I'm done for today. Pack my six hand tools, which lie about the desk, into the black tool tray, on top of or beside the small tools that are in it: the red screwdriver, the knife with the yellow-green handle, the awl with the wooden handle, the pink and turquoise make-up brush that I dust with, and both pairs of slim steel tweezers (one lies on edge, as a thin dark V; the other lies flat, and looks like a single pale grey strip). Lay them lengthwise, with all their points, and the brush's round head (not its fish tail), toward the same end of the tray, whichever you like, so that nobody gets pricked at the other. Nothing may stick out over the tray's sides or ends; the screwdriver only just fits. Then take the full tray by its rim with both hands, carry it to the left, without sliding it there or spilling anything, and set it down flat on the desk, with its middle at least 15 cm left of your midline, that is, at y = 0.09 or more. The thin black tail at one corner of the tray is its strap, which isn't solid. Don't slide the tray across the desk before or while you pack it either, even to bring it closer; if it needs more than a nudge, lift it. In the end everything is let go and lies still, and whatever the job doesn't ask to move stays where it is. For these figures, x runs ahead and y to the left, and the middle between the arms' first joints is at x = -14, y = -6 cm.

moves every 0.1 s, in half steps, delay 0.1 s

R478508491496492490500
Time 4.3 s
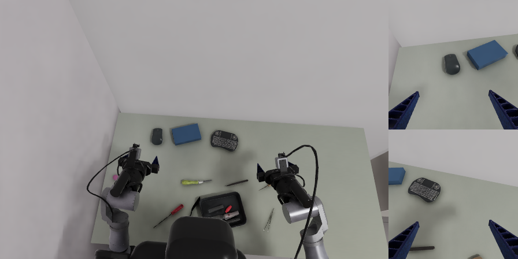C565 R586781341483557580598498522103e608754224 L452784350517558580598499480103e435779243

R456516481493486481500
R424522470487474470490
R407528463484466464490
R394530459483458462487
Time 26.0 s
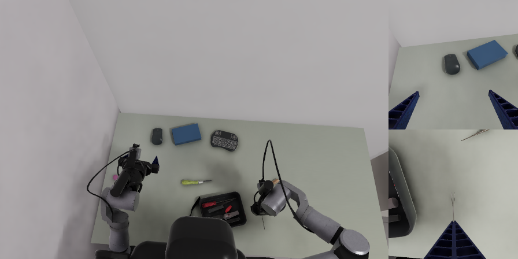C565 R582820290500600499599500510001e620722251 L452784350517558580598499480103e435779243

R412492531500408502499
R414490533500408500499e453542559
R418492530502410500499e449540557
R416492530502412502499
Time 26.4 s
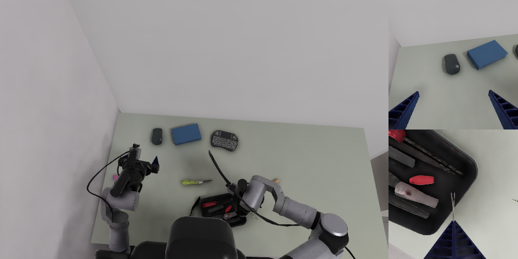C565 R564819296500600499569501572001e611731264 L452784350517558580598499480103e435779243

R426492529502418500499
R432492528502424500499
R441500524502434498499
R449506523502442498499
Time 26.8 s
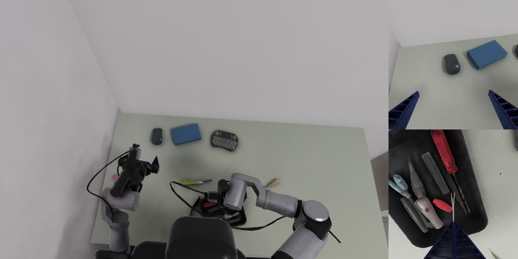C565 R546818302500600499507501600001e600735276 L452784350517558580598499480103e435779243

R464522516500460500499
R478534514502476500499
R493534507500490498499
R498530502
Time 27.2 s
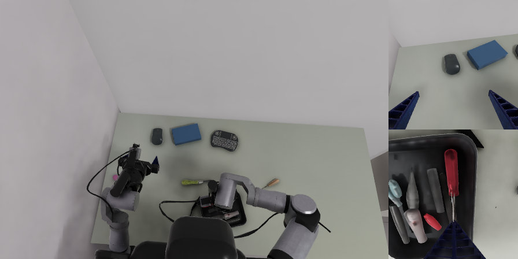C565 R538823305500600500481500598001e593738280 L452784350517558580598499480103e435779243

R502516502
R502504500
hold
hold
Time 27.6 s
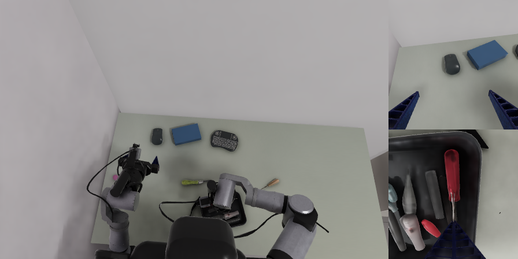C565 R538826305500600499481501598001e592739280 L452784350517558580598499480103e435779243

R500500502502500500514
R500500502502500500514
R500500500500500500510
hold
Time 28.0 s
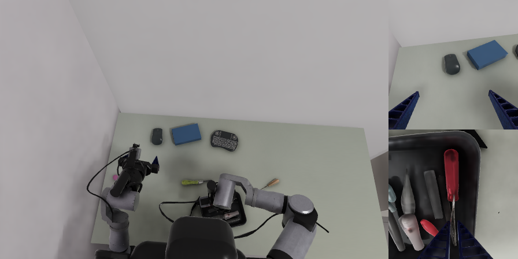C565 R538826305501600500481500598013e592739280 L452784350517558580598499480103e435779243

hold
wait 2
R502476502500502500500
R507450503500506500500
R527450518502540502500
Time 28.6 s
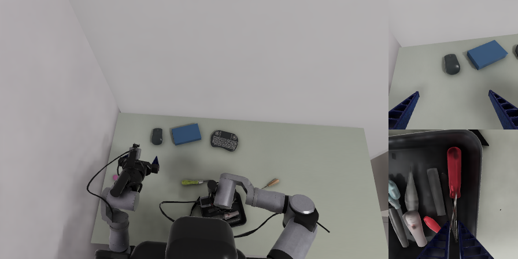C565 R539823304501600499482501598014e594738279 L452784350517558580598499480103e435779243

R553466526502572502500
R571486527500586500506
R576498528500592500506
R578504527500594500506
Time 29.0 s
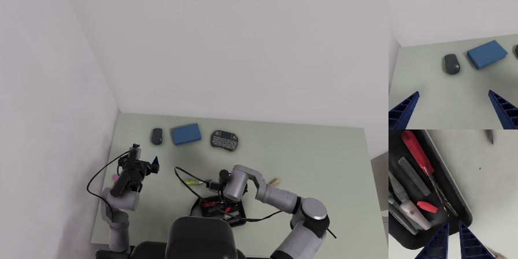C565 R551818309500600500534500594018e600735276 L452784350517558580598499480103e435779243

R578504529500594500500
R578504529500596500505
R578504529500596500500
R578504527500596500505
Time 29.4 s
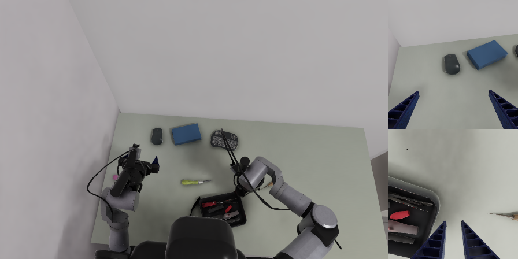C565 R567818315500600500587500549024e605734271 L452784350517558580598499480103e435779243

R578504529500596500500e512510478
R578504529500594500505e507512481
R578506527500594500500
R578504527500594500505
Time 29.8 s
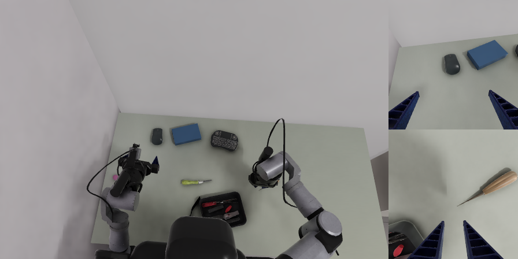C565 R584819321500600499598500480030e607735267 L452784350517558580598499480103e435779243

R578504527500594500500
R569504525502584502505
R558504521502572502500
R545502515500556500500
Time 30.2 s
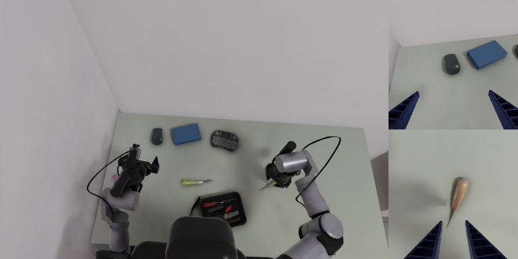C565 R598820326500600500566500425036e608735267 L452784350517558580598499480103e435779243

R533502513500542500500
R514498512500522502500
R503498506
R497498505
